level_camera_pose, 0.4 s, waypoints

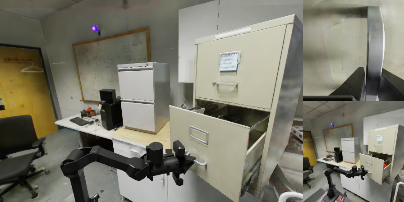R 168 395 477, 97 3 24, 3 -100 1, 7. Camera 614, -1 24 97, 100 5 0
R542599369597503524503400501007

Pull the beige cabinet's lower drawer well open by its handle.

R537599366597504524504400502000
